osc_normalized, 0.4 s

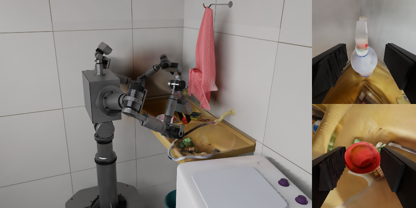R 454 -131 88, 43 16 -89, 40 -91 3, 50. L 630 382 262, 62 53 -58, 65 -76 0, 56. Camera -333 -1597 795, 35 87 -34, 93 -37 0

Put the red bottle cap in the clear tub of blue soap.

[-0.451, 0.348, 0.202, 0.108, 0.227, 0.151, 0.76, 0.000, 0.000, 0.000, 0.000, 0.000, 0.000, -0.56]
